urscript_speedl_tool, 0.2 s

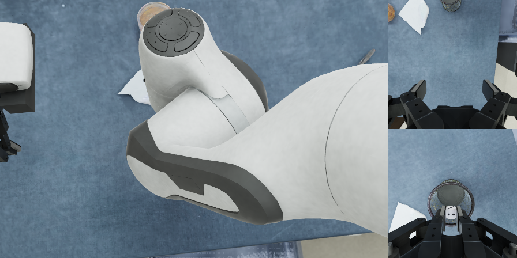R -23 733 257, 0 100 0, -35 0 -94, 15. L -247 541 207, 0 100 5, 10 5 -99, 85. Camera 869, 0 94 33, 100 0 0

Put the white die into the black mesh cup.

speedl(in_tool([0.000, 0.001, 0.035, 0.00, 0.00, 0.00]), a=5) # right
rq_move(255) # right
speedl(in_tool([0.000, 0.000, 0.000, 0.00, 0.00, 0.00]), a=5) # left
rq_move(0) # left
